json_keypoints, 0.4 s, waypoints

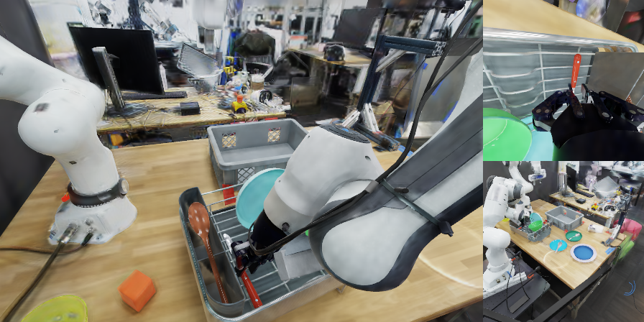R 455 482 83, 8 36 -93, -17 92 35, 28. Camera 186 576 545, 80 -23 -56, -27 -96 2
{"arm": {"points": [445.7, 437.9, 194.6, 458.9, 459.7, 74.9, 450.7, 503.6, 91.5]}}

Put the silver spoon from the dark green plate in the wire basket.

{"arm": {"points": [449.7, 417.0, 285.5, 462.4, 437.7, 165.6, 454.5, 481.7, 181.8]}}
